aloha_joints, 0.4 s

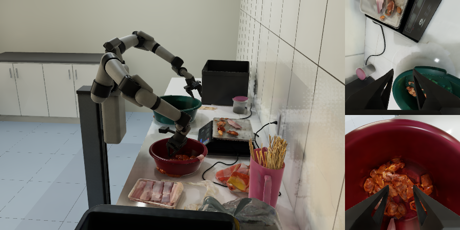R joints -69 50 -87 -82 -12 -48 -60, 329 -188 72, -34 15 -93, 37 93 2, 56. L joints -98 68 -104 -99 37 28 -29, 428 331 209, 39 -1 -92, -85 -38 -36, 44. Camera 497 -1749 847, -10 93 -34, 99 11 0
[-1.717, 1.180, -1.816, -1.734, 0.647, 0.483, -0.508, 0.49, -1.206, 0.881, -1.524, -1.436, -0.212, -0.835, -1.048, 0.62]

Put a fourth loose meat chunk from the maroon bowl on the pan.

[-1.717, 1.180, -1.816, -1.734, 0.647, 0.483, -0.508, 0.51, -1.164, 0.852, -1.509, -1.400, -0.300, -0.890, -1.017, 0.63]
